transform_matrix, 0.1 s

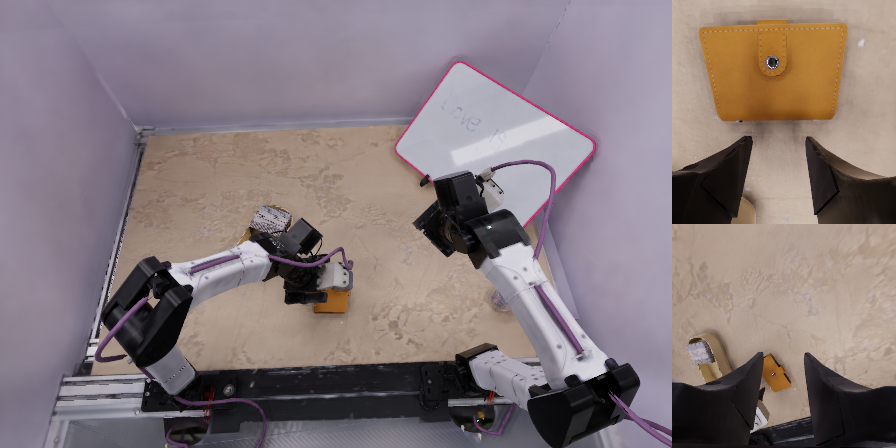R 277 -224 205, 57 -6 -82, -62 -69 -38, 42. L 220 45 24, -4 -40 -92, -100 9 0, 57. Camera -86 -27 938, 47 0 -88, -4 -100 -2
right matrix: 0.541 -0.615 0.573 0.277 -0.722 -0.690 -0.059 -0.224 0.432 -0.382 -0.817 0.205; gripper: 0.042
left matrix: -0.087 -0.995 -0.039 0.220 -0.913 0.095 -0.396 0.045 0.398 0.001 -0.918 0.024; gripper: 0.057

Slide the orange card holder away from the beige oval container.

right matrix: 0.437 -0.813 0.384 0.278 -0.844 -0.519 -0.137 -0.253 0.311 -0.264 -0.913 0.188
left gripper: 0.056
